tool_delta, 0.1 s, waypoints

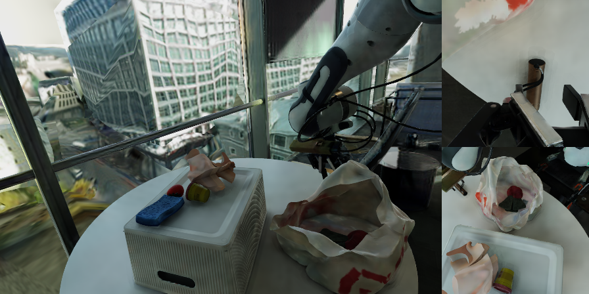R 342 413 723, 25 97 -3, -59 18 79, 46. Camera 498, -4 34 94, 99 11 0

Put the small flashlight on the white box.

R500500532499501499499
